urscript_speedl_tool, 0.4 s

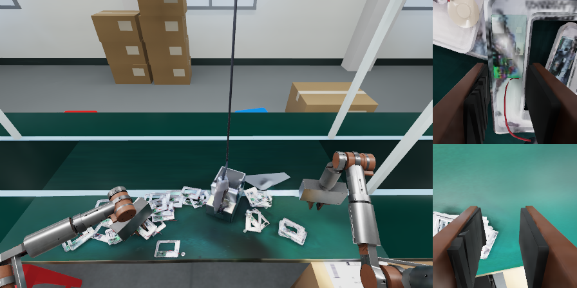R 400 737 464, 8 99 7, 98 -6 -18, 23. L -319 840 413, -2 100 8, 57 -6 82, 24. Base. Camera 865, 0 66 75, 100 0 0

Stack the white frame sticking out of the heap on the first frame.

speedl(in_tool([0.000, 0.000, 0.000, 0.00, 0.00, 0.00]), a=5) # right
rq_move(174) # right
speedl(in_tool([-0.022, -0.015, -0.013, 0.00, -0.01, -0.01]), a=5) # left
rq_move(182) # left
set_base([0.000, 0.000, 0.000])
